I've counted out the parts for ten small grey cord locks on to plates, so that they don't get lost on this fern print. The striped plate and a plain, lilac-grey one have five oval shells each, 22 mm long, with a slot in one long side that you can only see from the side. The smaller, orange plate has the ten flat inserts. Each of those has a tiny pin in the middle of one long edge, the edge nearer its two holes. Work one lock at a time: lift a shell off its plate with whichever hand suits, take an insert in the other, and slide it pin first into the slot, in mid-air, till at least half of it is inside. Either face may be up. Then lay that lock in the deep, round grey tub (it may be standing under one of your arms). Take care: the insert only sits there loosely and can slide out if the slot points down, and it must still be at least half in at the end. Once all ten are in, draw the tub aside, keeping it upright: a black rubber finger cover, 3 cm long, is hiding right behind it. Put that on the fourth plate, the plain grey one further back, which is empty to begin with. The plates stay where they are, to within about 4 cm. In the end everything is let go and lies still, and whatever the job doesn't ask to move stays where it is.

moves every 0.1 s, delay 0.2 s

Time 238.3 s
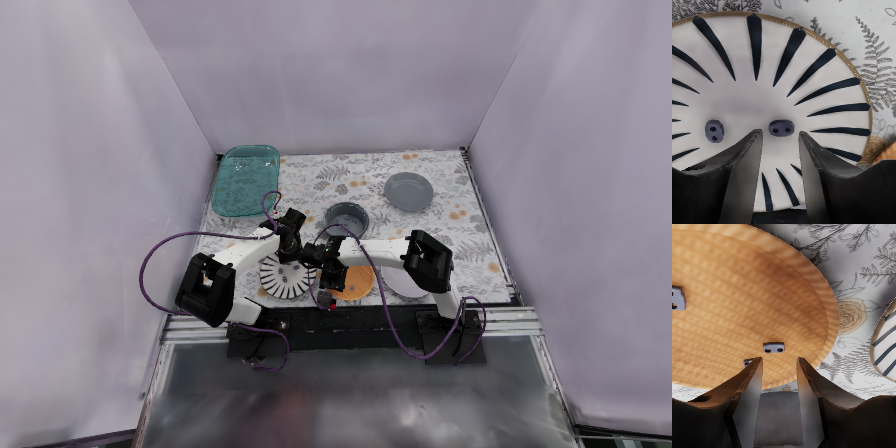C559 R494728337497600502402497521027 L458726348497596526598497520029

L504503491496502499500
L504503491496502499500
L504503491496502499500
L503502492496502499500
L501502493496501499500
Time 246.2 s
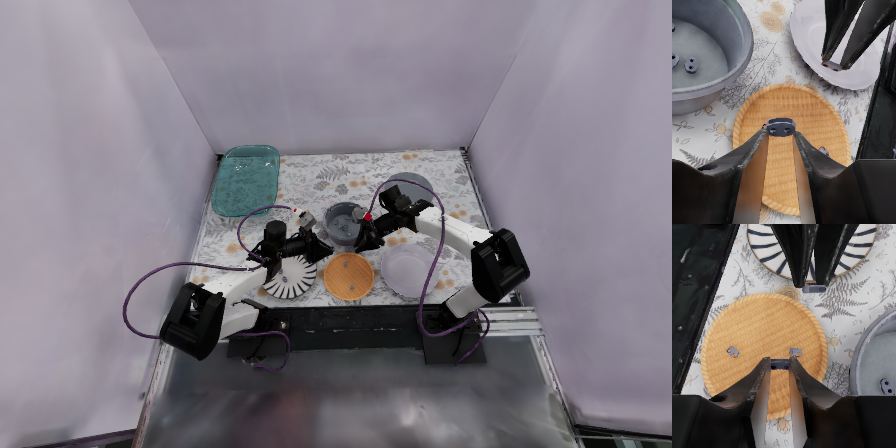C559 R509698346412541474477511597015 L493703349591525532540459418020

R497444518490515524490 L521469492521522479490
R497445517493513522490 L519470490519520481490
R498445516495511520490 L517469490517518484490
R495450514500507516490 L514467491514513488490
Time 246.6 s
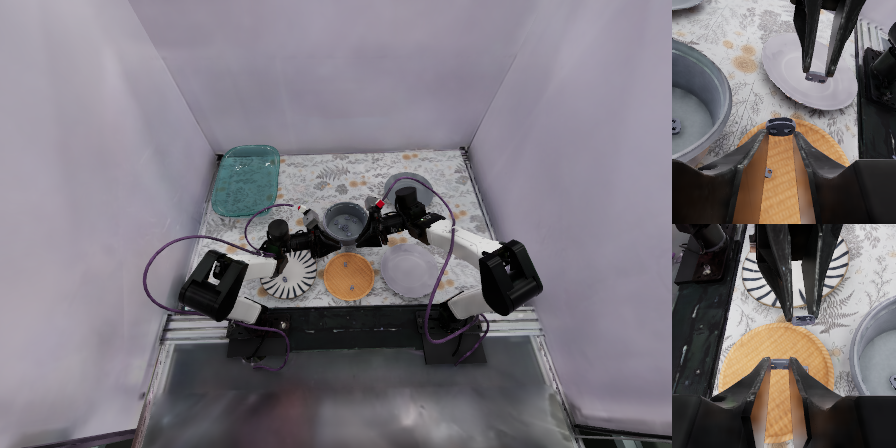C559 R509692348404526485492524597015 L499699351598507521522465409020

R494459511504504512490 L512469493511509491490
R493467508506501509490 L509478493507506495490
R493476505507500507490 L507486494503505497490
R492482504507500506490 L506488496502504498490
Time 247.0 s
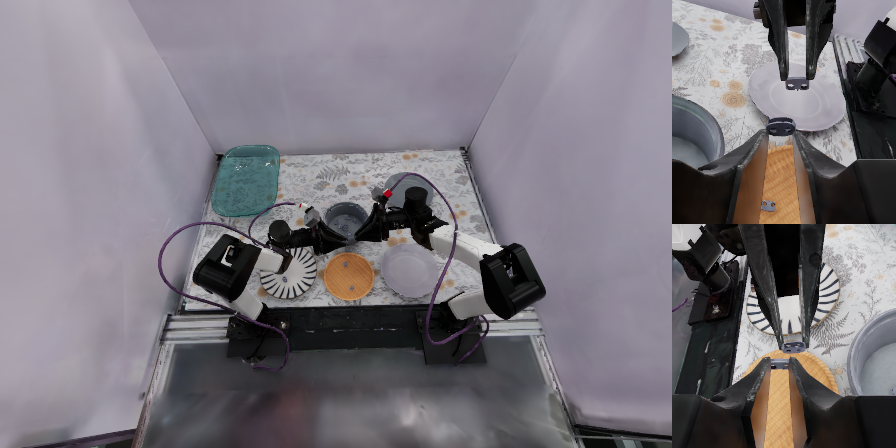C559 R509685351401513494498534594015 L504692351599494510508476403020

R492487504507500505490 L506488497501503498490
R492490504507501504490 L506490497500503499490
R492489504507501504490 L504492496
R493488505506501504490 L502493497
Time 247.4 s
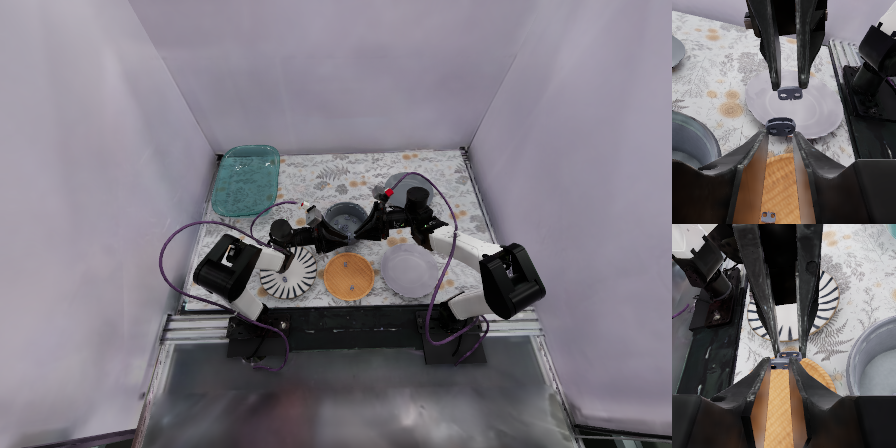C559 R508683351401511494498533594015 L506690350599492508506478403020

R494487507506501504490 L501494497
R495486507506501504490 L501494497
R495487507506501503490 L501494498
R495487506506501503490 L501494498
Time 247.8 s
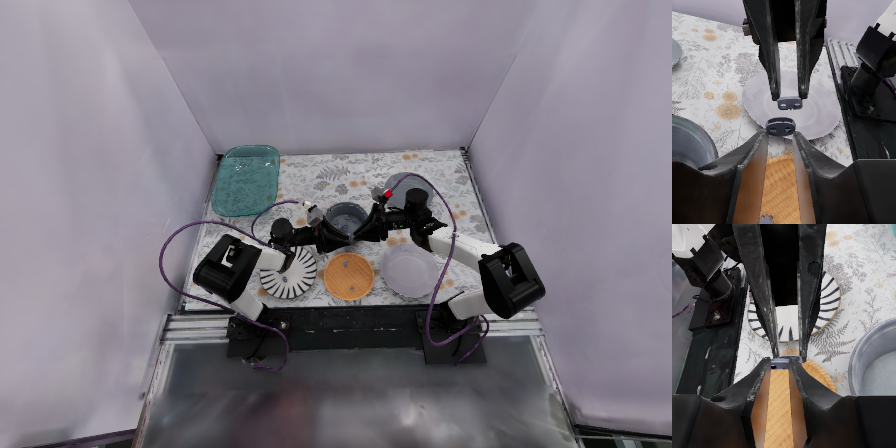C559 R508684351401510494498533594015 L506690350599492507505478403020

R495487506506501503490 L500494498
R496488505505501503490 L500496497
R497490505504500502490 L500498497
R498492504503500502490 L500500498
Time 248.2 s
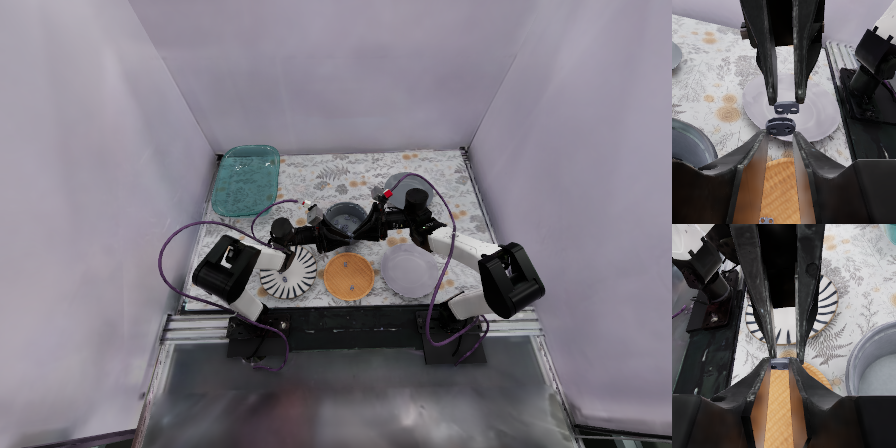C559 R507683351401510495498531595015 L506689350599492507505478403020

R498494503 L500502499
R499495502
R500497501
hold
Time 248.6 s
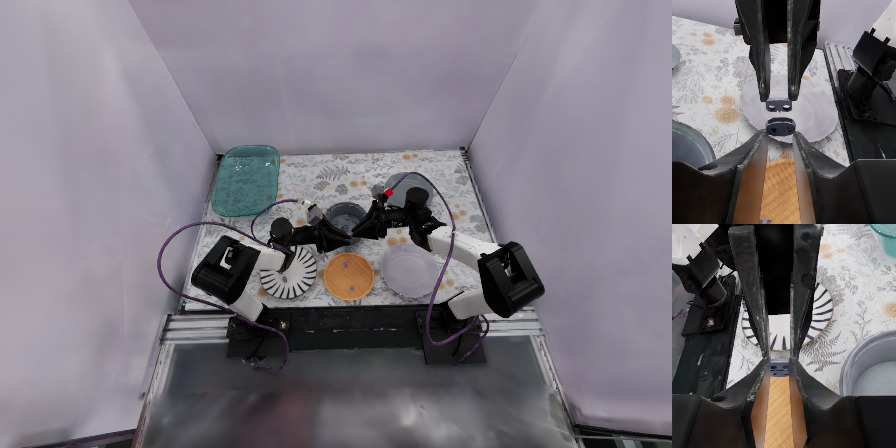C559 R506681352400508495498528596015 L506688350599491506504477403020

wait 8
R500503498
R500504497
R500505497
R500507497
